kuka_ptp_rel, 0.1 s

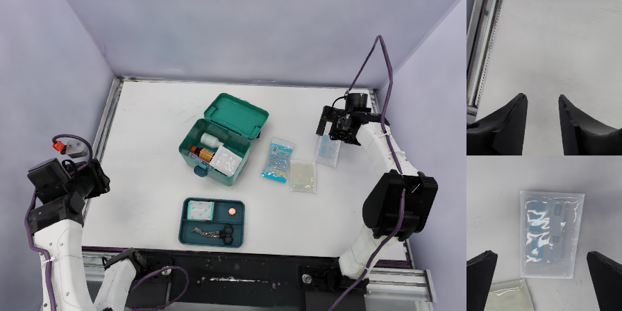R joints -3 119 95 -37 6 11, 480 -338 86, 47 -12 -87, -25 -97 -1, 91. L joints 31 58 48 -38 10 10, 243 424 175, 66 20 -72, 28 -96 0, 34. Camera 49 10 866, 39 2 -92, 5 -100 0

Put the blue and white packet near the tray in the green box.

R: PTP_REL {A1 0.03, A2 -0.07, A3 0.04, A4 -0.05, A5 0.05, A6 0.09}
R: GRIP(91.8)
